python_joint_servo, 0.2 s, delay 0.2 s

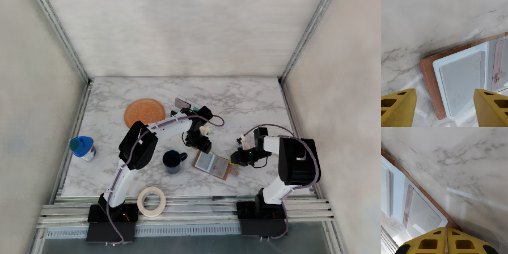R joints -2 94 35 -32 -41 -5, 220 -207 12, 3 65 -76, 1 -76 -65, 0. L joints -46 129 102 -57 17 -14, 270 -63 44, -16 -28 -95, -54 -78 32, 50. Camera -160 16 970, 51 -3 -86, -2 -100 2
right.servo_j([-0.036, 1.644, 0.618, -0.563, -0.717, -0.082])
right.gripper.move(0.000)
left.servo_j([-0.811, 2.245, 1.779, -1.000, 0.298, -0.241])
left.gripper.move(0.050)

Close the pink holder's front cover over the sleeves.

right.servo_j([-0.023, 1.651, 0.617, -0.564, -0.695, -0.080])
left.servo_j([-0.818, 2.278, 1.737, -0.949, 0.298, -0.247])
left.gripper.move(0.051)
